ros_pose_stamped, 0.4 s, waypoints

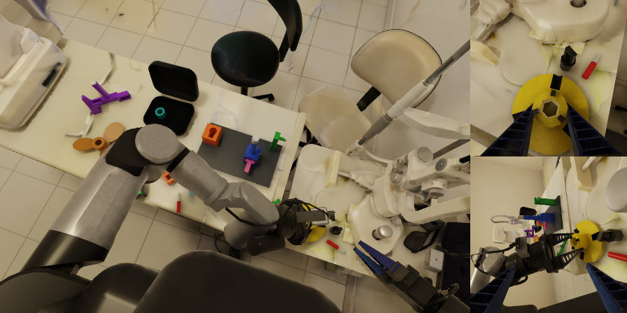R 241 -300 156, 53 79 -32, -6 -34 -94, 102. L 283 -198 34, 28 -65 -71, -92 -38 -1, 46. Camera 163 0 786, 32 10 -94, 31 -95 0
right_pose: {position: {x: 0.2408, y: -0.3005, z: 0.1558}, orientation: {x: -0.791, y: 0.183, z: -0.207, w: 0.546}}
right_gripper: {position: 0.1024}
left_pose: {position: {x: 0.2833, y: -0.1976, z: 0.0342}, orientation: {x: 0.768, y: -0.513, z: 0.320, w: 0.210}}
left_gripper: {position: 0.0456}

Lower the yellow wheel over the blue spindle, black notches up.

right_pose: {position: {x: 0.2406, y: -0.3012, z: 0.1548}, orientation: {x: -0.793, y: 0.187, z: -0.203, w: 0.543}}
right_gripper: {position: 0.1033}
left_pose: {position: {x: 0.2841, y: -0.1963, z: 0.0422}, orientation: {x: 0.769, y: -0.513, z: 0.318, w: 0.210}}
left_gripper: {position: 0.0000}
